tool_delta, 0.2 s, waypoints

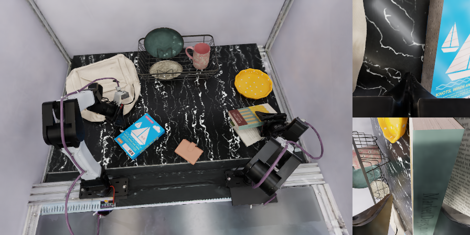R 353 860 461, -8 47 88, 11 88 -46, 49. L -272 909 464, 61 78 9, 67 -45 -59, 0. Camera 932, -2 88 48, 100 2 0

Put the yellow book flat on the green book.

R490527485485497503506 L496500499501498498500
